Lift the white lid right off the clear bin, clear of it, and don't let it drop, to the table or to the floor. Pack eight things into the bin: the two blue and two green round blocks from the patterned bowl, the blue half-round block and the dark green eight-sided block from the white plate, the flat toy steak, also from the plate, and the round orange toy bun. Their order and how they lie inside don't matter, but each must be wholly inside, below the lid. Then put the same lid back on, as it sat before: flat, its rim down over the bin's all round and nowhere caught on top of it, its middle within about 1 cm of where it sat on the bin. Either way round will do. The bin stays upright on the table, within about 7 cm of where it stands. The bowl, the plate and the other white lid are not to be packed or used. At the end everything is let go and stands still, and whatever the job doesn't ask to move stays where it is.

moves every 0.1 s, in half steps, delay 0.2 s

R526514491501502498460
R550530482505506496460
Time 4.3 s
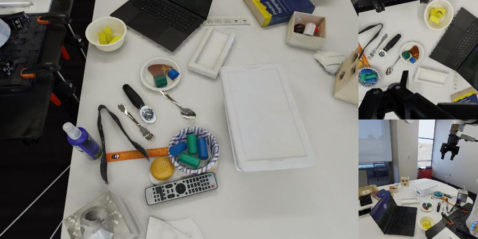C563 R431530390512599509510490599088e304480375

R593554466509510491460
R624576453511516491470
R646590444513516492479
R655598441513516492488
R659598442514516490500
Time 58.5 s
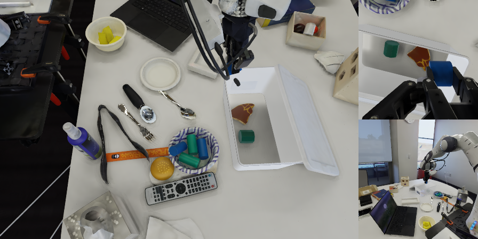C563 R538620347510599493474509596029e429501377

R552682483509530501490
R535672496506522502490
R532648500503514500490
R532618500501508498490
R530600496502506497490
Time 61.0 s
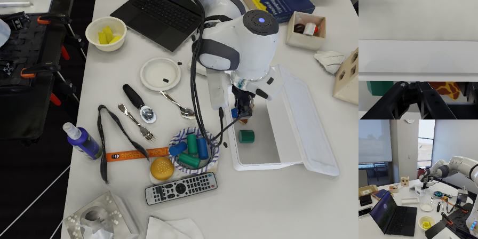C563 R549666342509600499493502600043e438550368

R494500498
R496500499
R496500499
R494500501
R496500502
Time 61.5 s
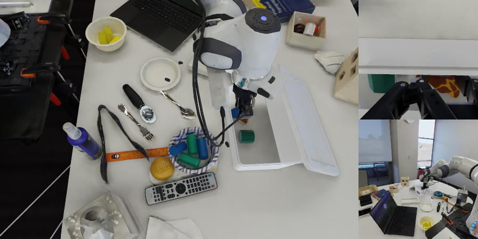C563 R550665341509600498493503600043e438550368

R496500502
R496500499
R496500499
hold
hold
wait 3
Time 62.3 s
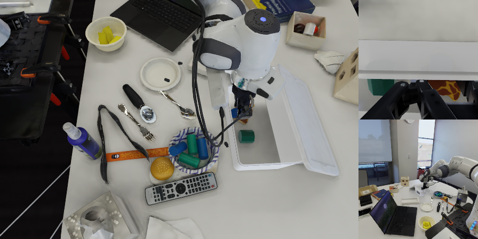C563 R549666341508600498493503600043e438549368

R500472500
R500448500
R499404502
R498370503
R491344506497490498500
R482332504494482501500
R448354490488462499500
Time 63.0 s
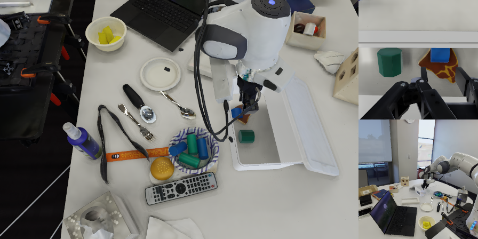C563 R551653340510599498494503600043e438539368

R418380471483446500500
R376430446481440499500
R349468429480438498500
R333500420480440498500
R326516417481440496500
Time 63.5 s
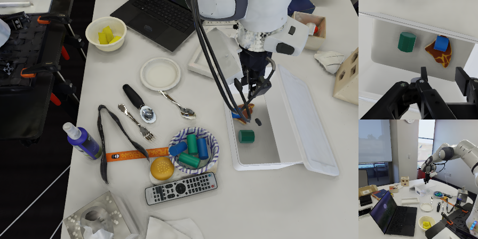C563 R544630336514599493469511594043e434513370

R330518421483440496500
R339514422485442494500
R347510418485446494500
R354510415486450492500
R376516419484448491500
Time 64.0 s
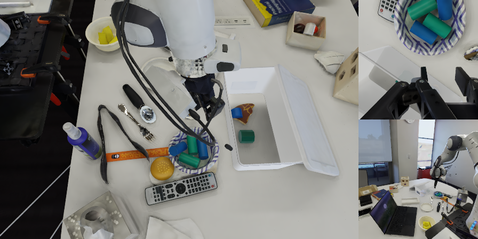C563 R514636321518598488437521575043e424497362

R397526424483446490500
R444536441486458492500
R484546454490470493500
R513536468492484494500
R526526474495492494500
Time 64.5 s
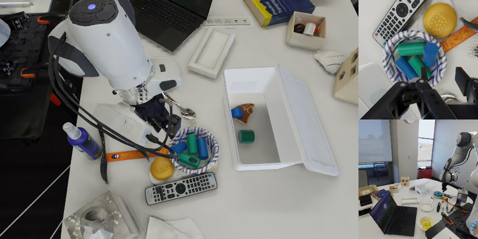C563 R492641310525596487418528550043e416493348

R527518473496498495500
R526510467496500495500
R525508461495500497500
R523508460495500497500
R521508463495502497500
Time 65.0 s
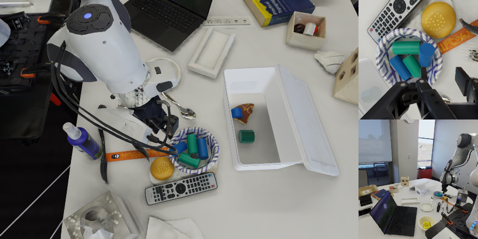C563 R491644311526596488415529545043e417495346

R515508469
R508506481
R506502492
hold
R500496503
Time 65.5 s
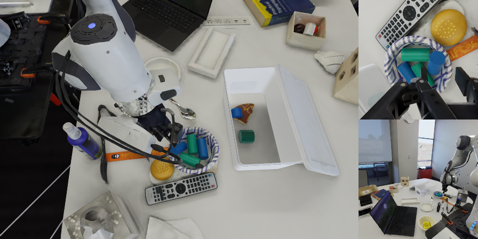C563 R494646306528595485416531544043e418498345

R498496503
R497496505
R497496505
R497496505
R497496505
R497496505
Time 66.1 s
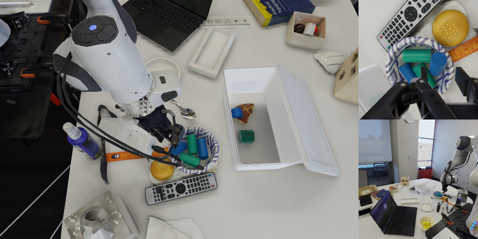C563 R495646306528595485416531545043e418498345

R497496505
R496496502
R494496501
R494496501
R494496501
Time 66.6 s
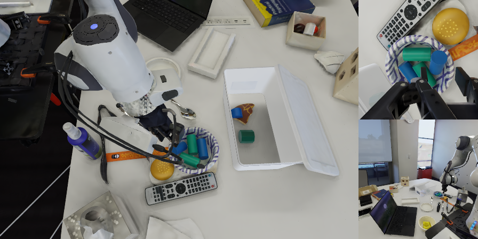C563 R495646306528595485416531545043e418498345

R496496502
R497496500
hold
hold
hold
hold
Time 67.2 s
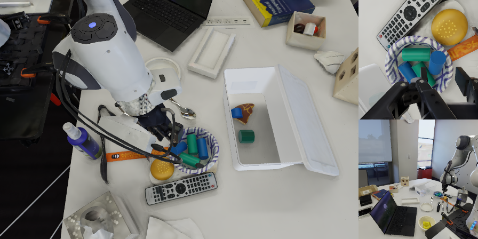C563 R494645306528595485416531545043e418498345

hold
R503508500
R503514500
R506518499
R507524497
R510530497500498500500
R511534495
R515536493
R517532493
R521532491
R524534490
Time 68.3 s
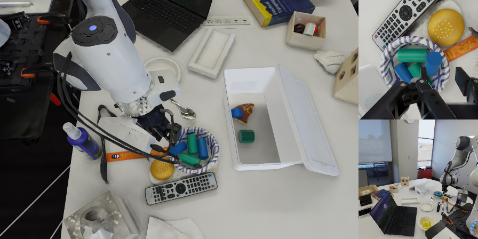C563 R493647307527595486416530544043e419498345

R525536489
R525538489
R525538489
R525538489500498497500
R525534489
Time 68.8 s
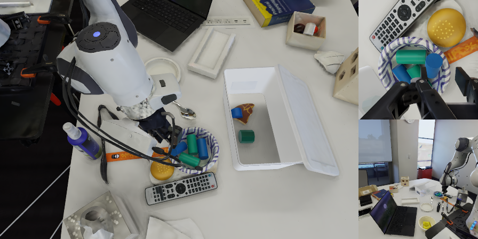C563 R494650307527595486416530544043e420501344

R525534489
R525534489
R525536489
R524538490
R524540490
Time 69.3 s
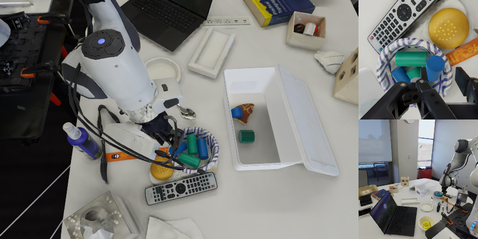C563 R495653306527595486415530544043e421504343

R524534490
R524534490
R524534490
R524536490
R524538490
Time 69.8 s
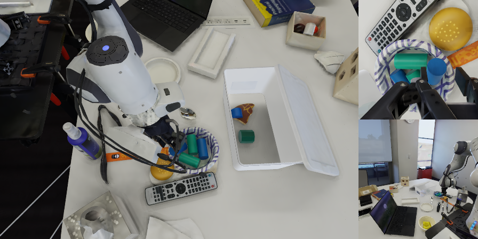C563 R496656306527595486416530544043e422507343

R524540490
R524538490
R523536492
R521530491
R520524492
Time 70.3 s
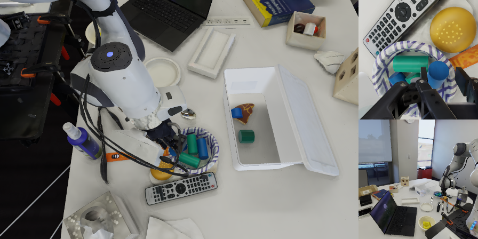C563 R497659305527595486416530544043e424509342

R517520493
R516516494
R516516494
R512514497
R511512498500498500460
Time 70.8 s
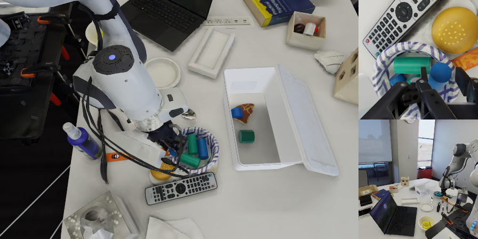C563 R498660305527595486416530544043e424511342

R510512497500498500460
R510510497500498500460
R510512497500498500470
R508512499500498500471
R506510499500498500471
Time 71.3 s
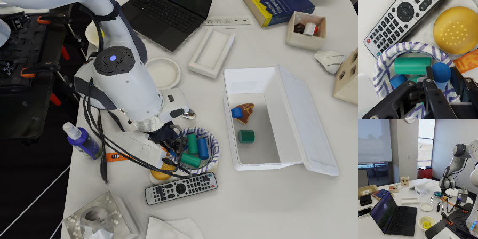C563 R498661305527595486416531544029e424511342

R503510500500500500471
R500500500
R500500500
hold
hold
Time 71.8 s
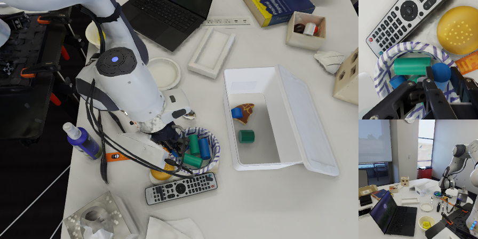C563 R499661304528595485415531543029e424512342

R494488501
R489476502
R482464502
R476450503
R478428507501506498490
R479408512502512497490
R505384523505518496490
R530366536506524495490
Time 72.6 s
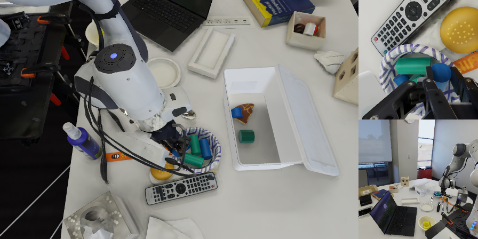C563 R500657304529595485416533543029e424509343

R559362552507526497490
R576364562508526499490
R593378566508528499490
R606390561508528496490
R615416555508530496490
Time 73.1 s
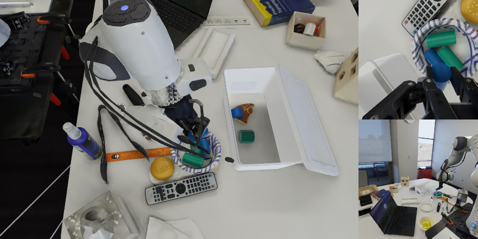C563 R513637309532593483423536552029e422499352

R625436552508532496490
R635462552508532496490
R646486550509532494490
R648528547507534493490
R646560543509534491490
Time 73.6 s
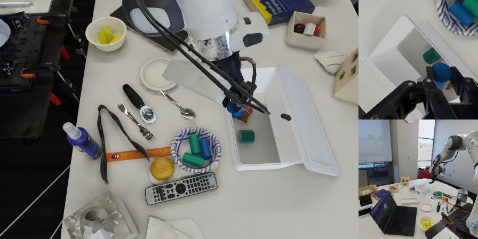C563 R536622321532593481433537564029e426499365

R621604530507534490490
R596634520507534490490
R563638505506528492490
R541630497505520493490
R527604493503514495490
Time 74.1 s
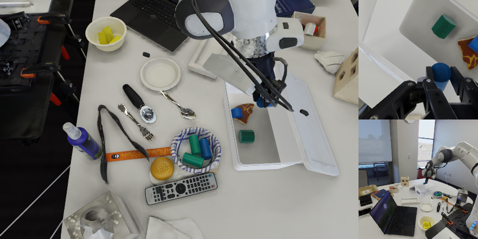C563 R556635330533592479447537577029e436520371

R523582492503510495490
R521562491503508495490
R519550491503506495490
R515538489503506495490
R513530489505506496490
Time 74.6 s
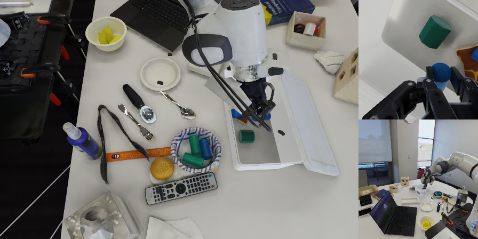C563 R559655331533592477451537579029e439541371

R510520490505508496490
R509514491505508496490
R506508492504508498514
R504506491506506499514
R504502491506506499514e498510486
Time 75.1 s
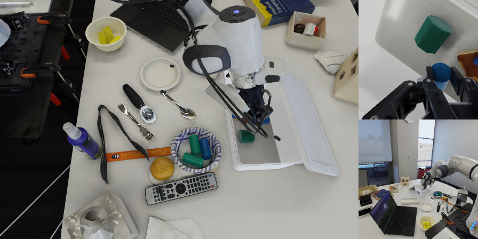C563 R560661330534591477452538579029e439548370

R501500491506506499508
R500500490506506499500
R499498494504506501500
R499498494504506501500
R498498496504506501500
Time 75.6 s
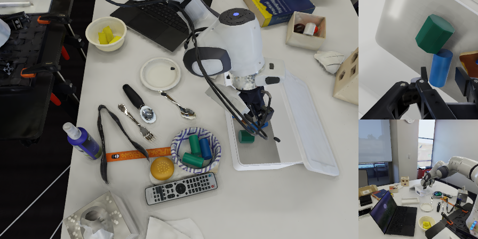C563 R561661330534591477452538579043e439550370

hold
hold
hold
hold
hold
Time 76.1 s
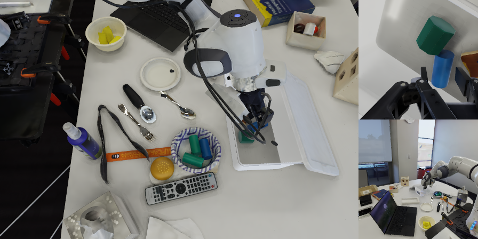C563 R561661329534591477455537581043e439550369

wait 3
R500478500
R500454500
R500414500499498502500
R493382500498496506500
R479358502494488518500
R466344503489482529500
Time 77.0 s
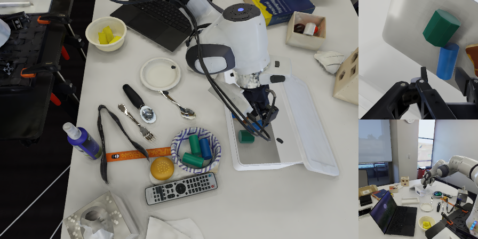C563 R563655329535591477455538581043e439546369

R430358494484472540500
R398380481479466547500
R361440467478466548535
R338490458482468546535
R328532456483470542532
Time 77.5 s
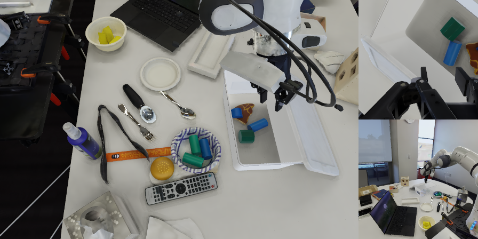C563 R559630326522594473439535571044e438527370

R326550455485472538523
R332554456487474532514
R341550458489476526505
R355552458489474526500
R368552458487472528500e491472506
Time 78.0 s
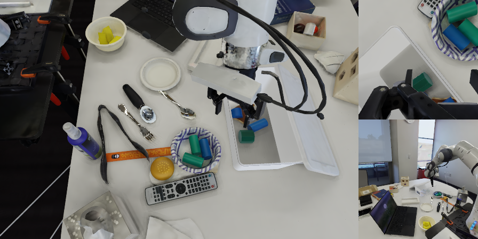C563 R532637316502593465421523556078e435516372

R408550464490476520500e498494499
R446548469493482513500
R476532478498488503500
R494518484498492499500
R501508488500492497500
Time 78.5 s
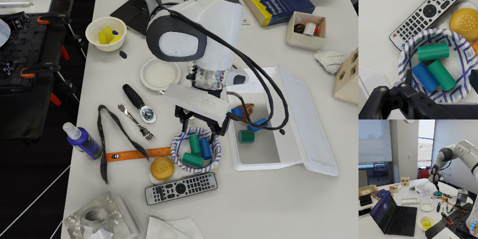C563 R513648310491590458412513545078e435515372

R504502491501494496500
R505500489501494496500
R504500491501494496500
R501500491
R498502496
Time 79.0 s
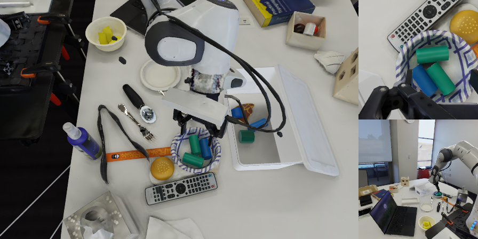C563 R513650309492590458411513543078e435516371

R497502500
R498502503
hold
hold
hold
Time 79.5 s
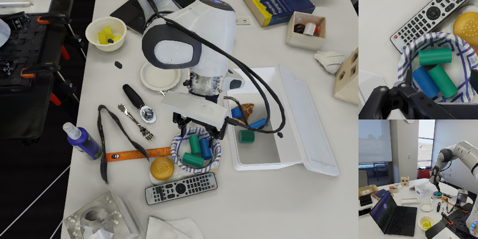C563 R513650307494590457410514542078e435516371

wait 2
R500504500502500501500
R500510497502496504500
R499514494503494507500
R499520492503494507500
R500524490504494508500
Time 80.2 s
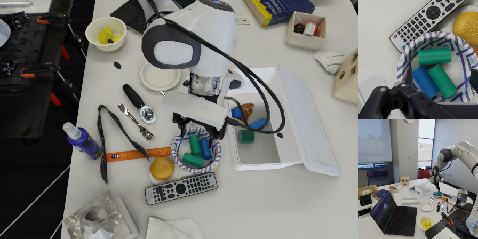C563 R513651308494591458410513541078e435516371

R504526491504494508500
R507526490504494508500
R510522493503496507500
R510522493503496507500
R510522493503498507500
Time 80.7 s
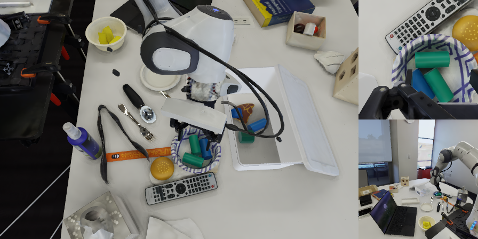C563 R511654306493591459407509537078e435518370

R509522491504498508500
R507524490504498508500
R507524490504498508500
R505524489504498508500
R507522490503498507500
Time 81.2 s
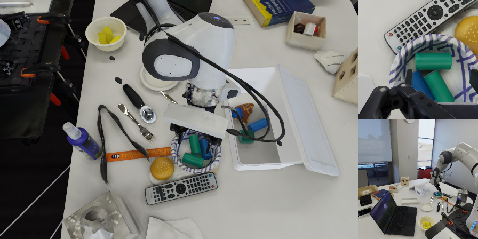C563 R511657305492591460406506534078e436520368

R506522492503498507500
R506524492
R506524492
R507524490
R507524490
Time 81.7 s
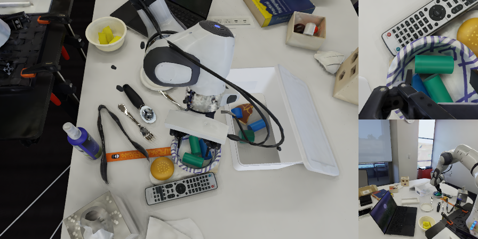C563 R511660304491591460405504532078e436523366

R507520493
R507522493
R507522493
R507524490
R507526490
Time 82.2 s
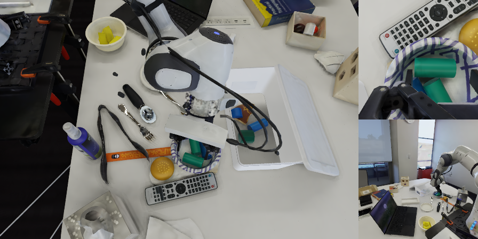C563 R510663302490591460405504531078e437526365

R507526490
R507522493
R509518494
R509516494
R510514497
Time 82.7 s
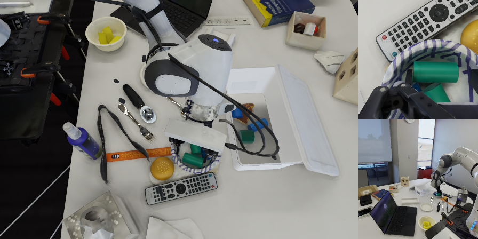C563 R510666301490591460405503532078e437528364

R510512497
R508508499
R510506500
R509504501
R509504501
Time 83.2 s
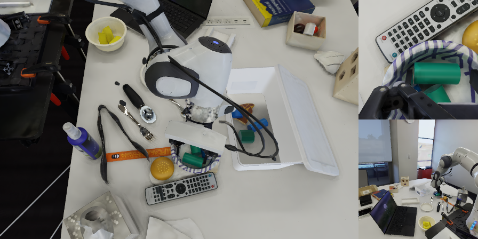C563 R510666301490591460405503532078e437529364

R507504500502502501460
R507504500502502501460
R507504500502502501460
R504504501502502501460
R503504500500502503460
R501504498500502503460
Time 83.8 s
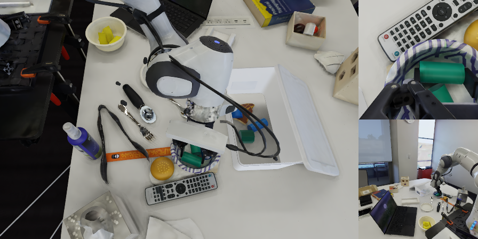C563 R511666301490591460405503532059e437529364

R501504498499500502460
hold
hold
hold
hold
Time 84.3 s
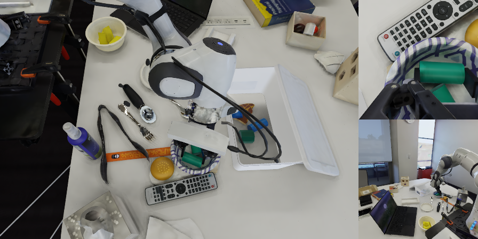C563 R511667301489591461406502533059e437531363

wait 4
R499486502
R499474504
R500460507
R500448510
R500430514500502500490
R493414517501504498490
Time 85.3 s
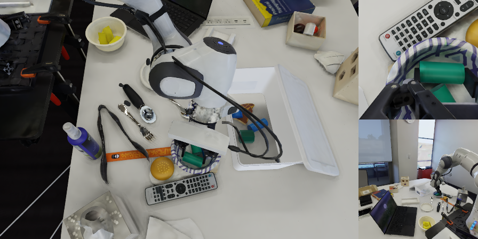C563 R512666301489591461405503533059e437530363

R492388521507522493490
R489368526513540485490
R501364540519556477490
R512368555523562472490
R530390575525566471490
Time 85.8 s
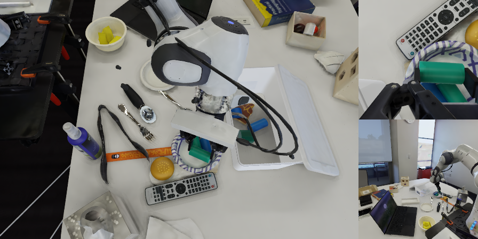C563 R517652301492593463409508541059e436521364

R544410590526566470490
R564434602526568470490
R583450608526568470490
R597460611524568470490
R607464611524568470490
